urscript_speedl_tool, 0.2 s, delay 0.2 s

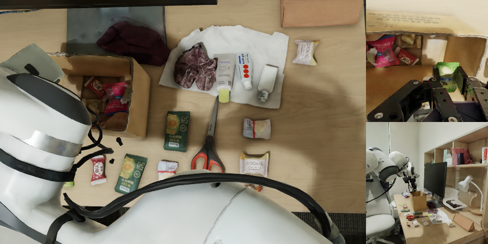R -372 680 171, -21 95 22, -98 -21 -1, 28. Camera 868, -15 97 17, 99 15 0

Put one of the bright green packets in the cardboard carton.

speedl(in_tool([-0.002, 0.003, 0.003, -0.01, 0.00, 0.01]), a=5)
rq_move(166)
